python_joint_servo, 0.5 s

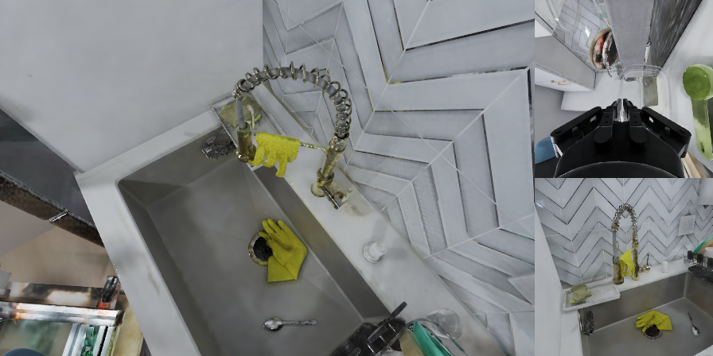R joints -276 -27 54 -17 -52 -94, 233 -546 114, 69 71 14, 6 14 -99, 9. Camera 487 -257 727, 35 28 -89, 64 -77 0
arm.servo_j([-4.813, -0.463, 0.940, -0.293, -0.903, -1.634])
arm.gripper.move(0.009)

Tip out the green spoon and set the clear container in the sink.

arm.servo_j([-4.812, -0.466, 0.951, -0.305, -0.903, -1.629])
arm.gripper.move(0.000)
